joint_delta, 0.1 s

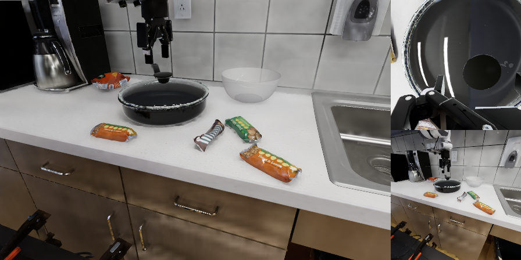R joints -4 15 3 -106 1 120 89, 621 -5 158, 0 3 -100, 100 -4 0, 87. Camera 9 -336 293, 83 30 -47, 33 -94 -2

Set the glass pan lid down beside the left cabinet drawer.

R508520494520481497546500
